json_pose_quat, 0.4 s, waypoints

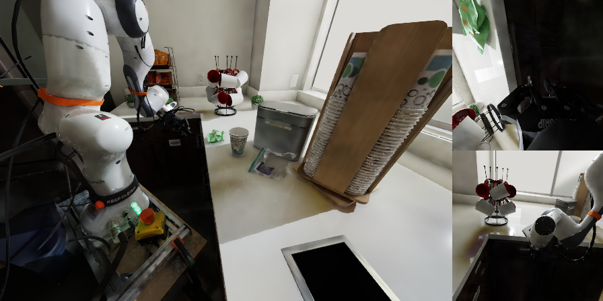R 488 211 -28, 42 -46 -78, -50 61 -62, 32. Camera -71 -508 412, 68 49 -55, 59 -81 1
{"arm": {"position": [0.488, 0.211, -0.028], "rotation": [0.126, -0.322, 0.887, -0.305], "gripper": 0.032}}

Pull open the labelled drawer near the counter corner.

{"arm": {"position": [0.525, 0.238, -0.080], "rotation": [0.152, -0.368, 0.847, -0.352]}}
